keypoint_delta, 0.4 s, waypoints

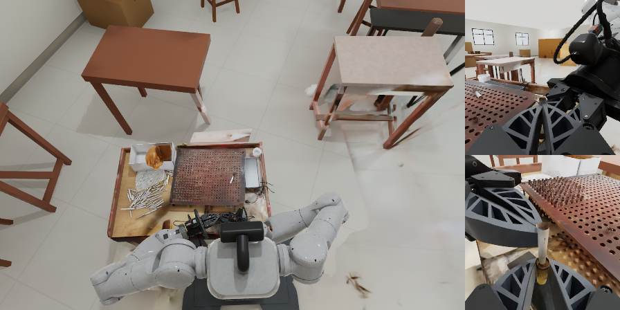R -88 1320 337, -78 46 43, 49 0 87, 11. L -98 1270 333, 90 7 43, 44 0 -90, 6. Camera 1379, -2 89 46, 100 2 0

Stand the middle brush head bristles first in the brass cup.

R500500500506501509495501490 L500513500511500478489500523
